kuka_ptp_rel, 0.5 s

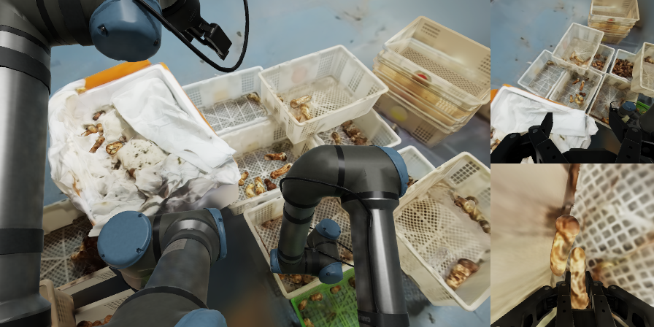R joints -55 -169 -118 1 107 -43, 307 -85 37, -35 12 -93, 90 -24 -37, 26. L joints -46 -55 -109 -86 72 41, 378 291 857, 48 0 -88, -2 -100 -1, 88. Camera 0 -84 1250, 42 31 -85, 59 -80 0

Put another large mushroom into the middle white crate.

R: PTP_REL {A1 -2.48, A2 15.41, A3 -3.09, A4 -5.16, A5 -0.48, A6 2.13}
R: GRIP(26.2)
L: GRIP(87.6)
